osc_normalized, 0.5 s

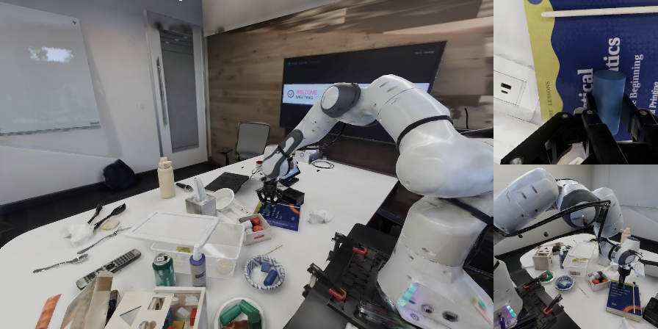R 603 -240 65, -2 4 -100, -94 -34 0, 29. Camera 78 553 654, 62 -71 -34, -75 -67 3

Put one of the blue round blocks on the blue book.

[-0.001, 0.001, 0.003, 0.006, 0.006, 0.001, 0.04]
